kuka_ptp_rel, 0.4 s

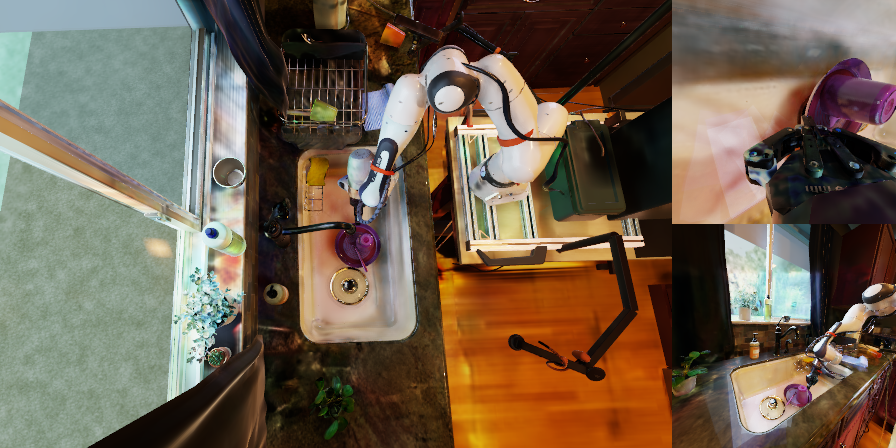R joints -32 55 33 -128 16 171 -27, 482 127 -160, -2 50 -86, 2 86 50, 3. Camera 569 446 1233, 0 -22 -98, -100 0 0

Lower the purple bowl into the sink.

PTP_REL {A1 0.87, A2 3.88, A3 -1.25, A4 2.58, A5 -0.76, A6 1.10, A7 -0.92}
GRIP(0.1)
